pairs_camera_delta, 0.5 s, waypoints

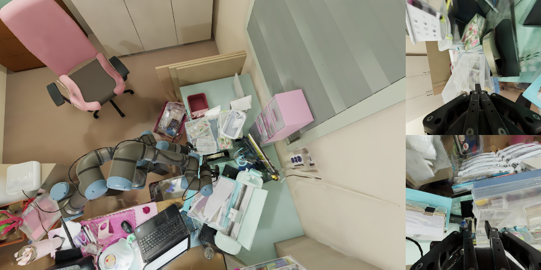R -53 130 1422, 67 18 72, -3 -96 27, 34. L 11 154 1389, -3 -57 82, 1 82 57, 0. Camera 1547, 1 -27 -96

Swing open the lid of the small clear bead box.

R: position x=+1 y=+2 z=+7 rotation rx=-0.5 ry=+0.0 rz=-0.1 grip=-34 | L: position x=+2 y=+1 z=-1 rotation rx=+0.5 ry=+0.3 rz=+0.2 grip=-1
